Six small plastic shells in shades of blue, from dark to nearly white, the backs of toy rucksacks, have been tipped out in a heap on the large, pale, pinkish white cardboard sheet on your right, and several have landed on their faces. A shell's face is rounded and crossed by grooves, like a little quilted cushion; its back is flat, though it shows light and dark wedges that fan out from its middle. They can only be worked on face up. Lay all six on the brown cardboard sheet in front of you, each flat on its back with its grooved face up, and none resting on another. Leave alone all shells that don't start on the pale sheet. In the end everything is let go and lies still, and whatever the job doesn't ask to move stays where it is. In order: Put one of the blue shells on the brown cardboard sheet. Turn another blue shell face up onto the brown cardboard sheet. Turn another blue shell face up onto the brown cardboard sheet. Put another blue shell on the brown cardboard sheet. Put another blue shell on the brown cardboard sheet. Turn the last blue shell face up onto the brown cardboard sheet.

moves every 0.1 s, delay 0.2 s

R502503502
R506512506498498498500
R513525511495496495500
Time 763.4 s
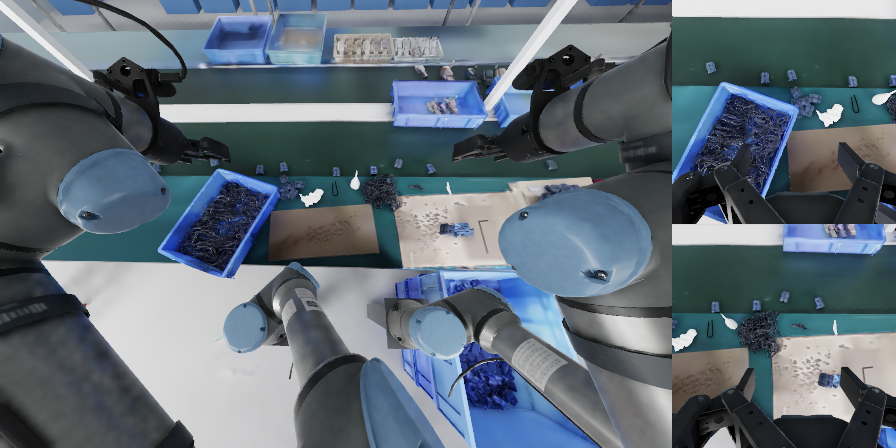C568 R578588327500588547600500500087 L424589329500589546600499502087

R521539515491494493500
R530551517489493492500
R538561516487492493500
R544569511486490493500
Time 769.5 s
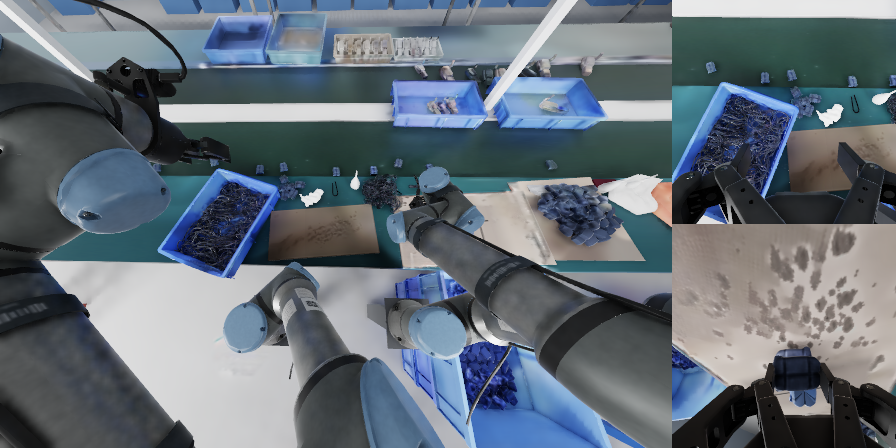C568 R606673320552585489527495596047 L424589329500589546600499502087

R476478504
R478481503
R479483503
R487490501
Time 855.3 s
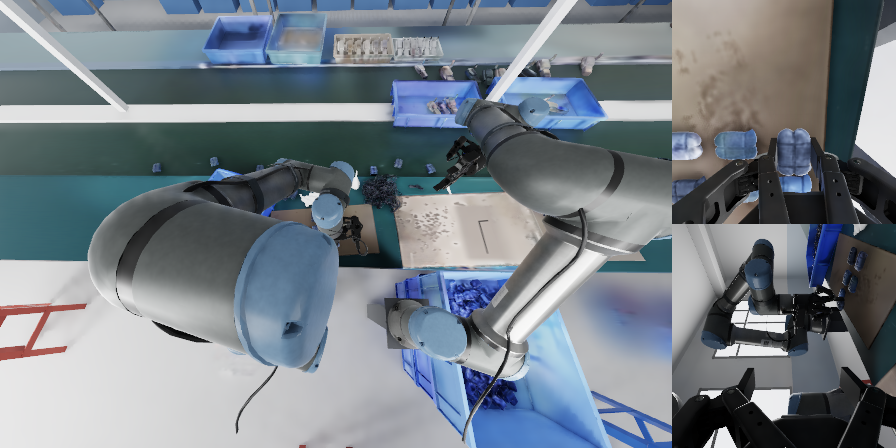C568 R583632340416500446500600500087 L495682303503600501508501400035

L499503498499500502490
L499503499
L498503499499501502490
L499502500
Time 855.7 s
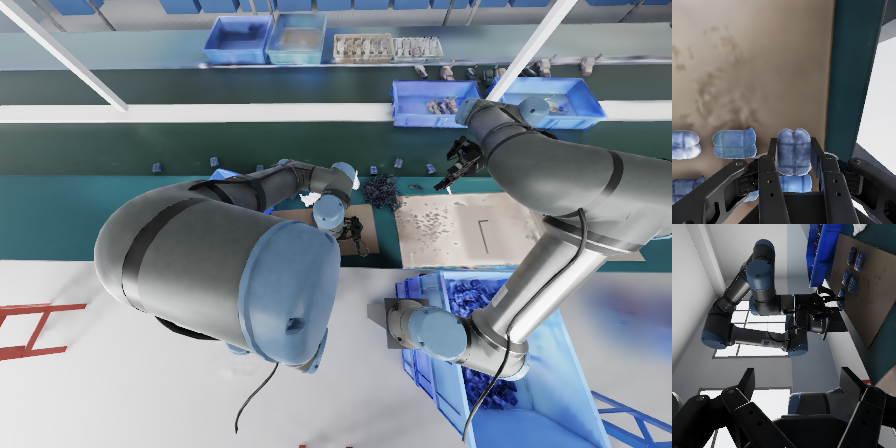C568 R583632340416500446500600500087 L495683303501600501508501400035

hold
hold
hold
hold
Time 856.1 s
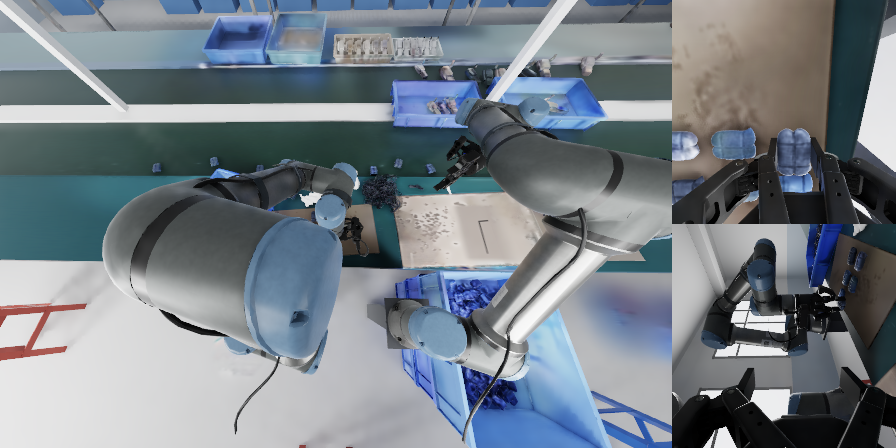C568 R584632340416500446500600500087 L494683303500600500507500400035

L500504499
L500507500
L500509500
L500508500
L500507500499500501490
L500506500
L500504500
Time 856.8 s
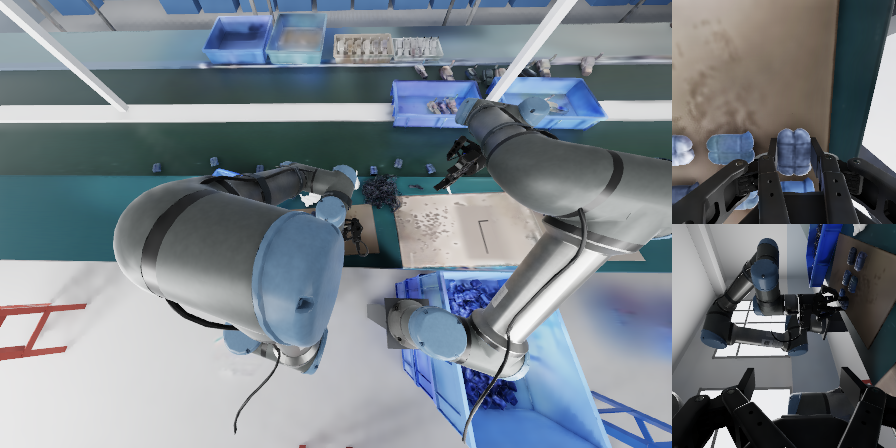C568 R584632340416500446500600500087 L494686303500600500507500400035

L500503500
L500502500500500500514
L499502499500500500512
L499501499500500500512
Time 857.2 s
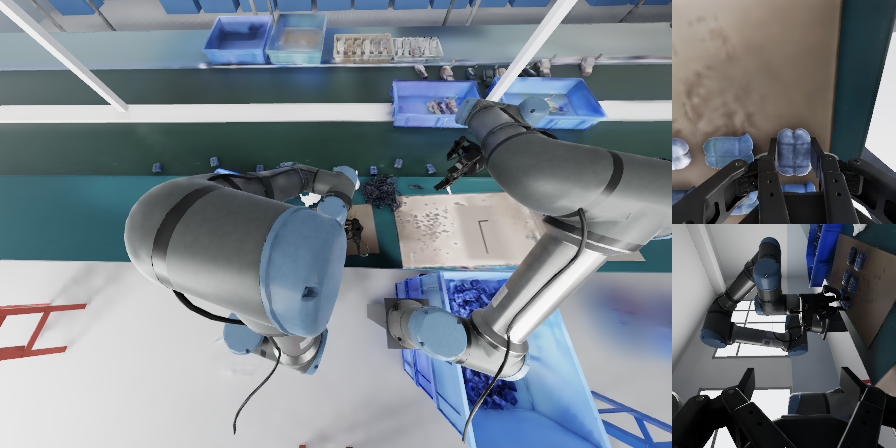C568 R584632340416500446500600500087 L495687303499600499507499400035

L500501500500500500507
L500491501
L500482500
L500466500500499500540
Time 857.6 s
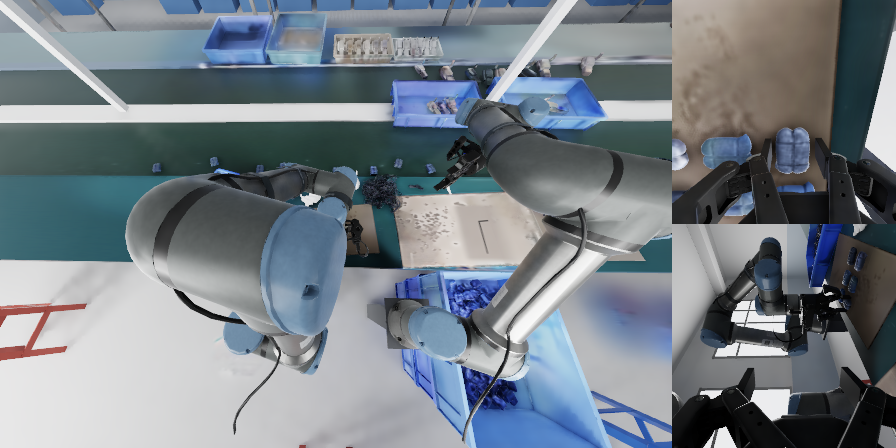C568 R584632340416500446500600500087 L495687303499600499507499400047

L500458500500499500540
L500454501500500500539
L500457500500500500526
L500461501501500500514
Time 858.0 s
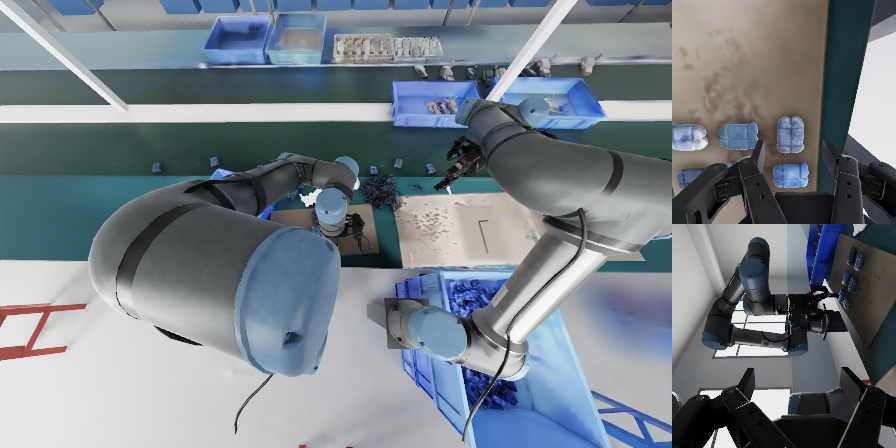C568 R584632340416500446500600500087 L494673303499600499508499400074

L500464500
L500468500
L500470500
L500482500
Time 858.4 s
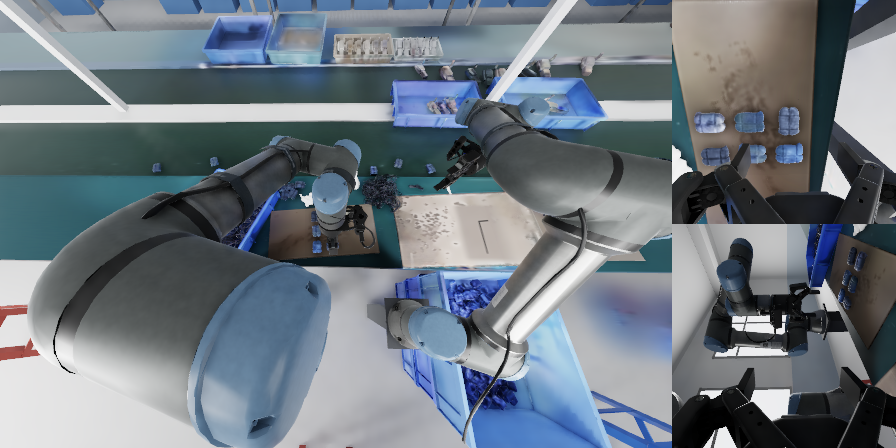C568 R584632340416500446500600500087 L494660303499600499508499400087

L500492500
hold
hold
hold
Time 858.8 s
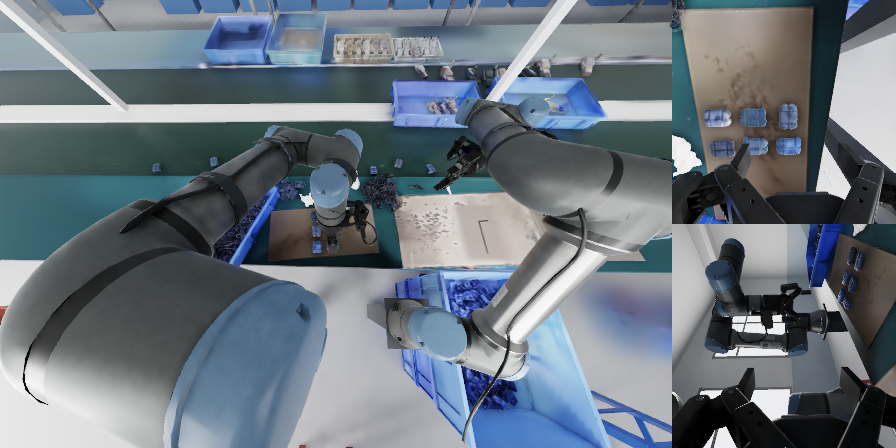C568 R584632340416500446500600500087 L494655303499600499508500400087

hold
hold
hold
hold
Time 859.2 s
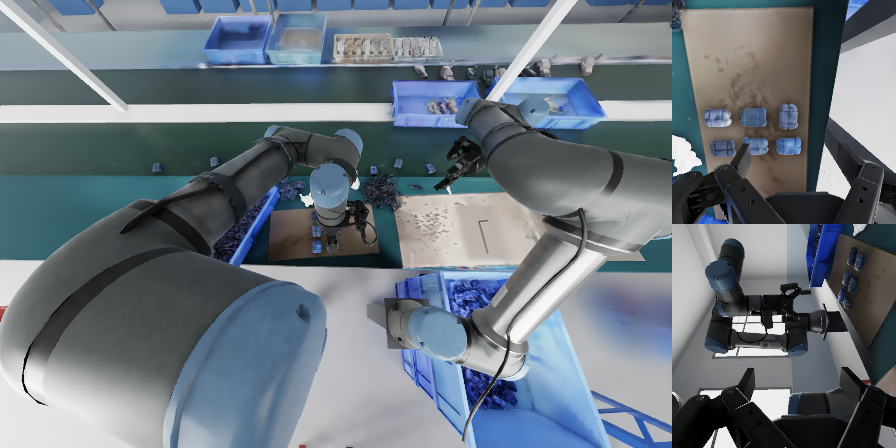C568 R584632340416500446500600500087 L494655303499600500508500400087

hold
hold
hold
hold
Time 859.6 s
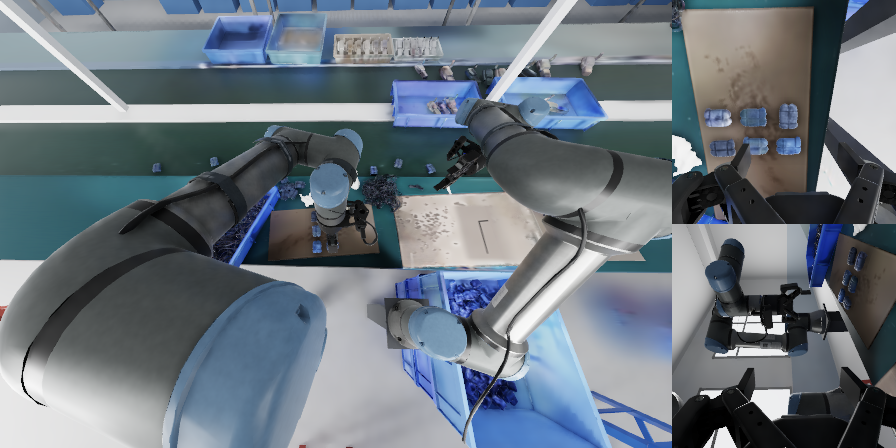C568 R584632340416500446500600500087 L494655303499600500508500400087

hold
hold
hold
hold
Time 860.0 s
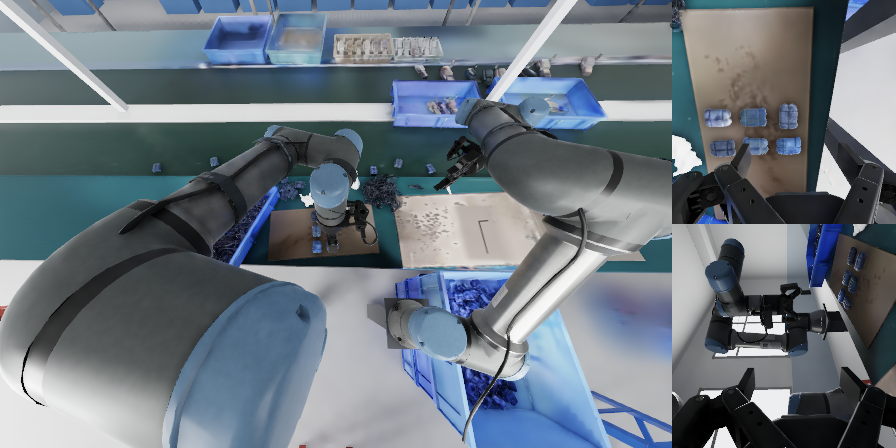C568 R584632340416500446500600500087 L494655303499600500508500400087

done
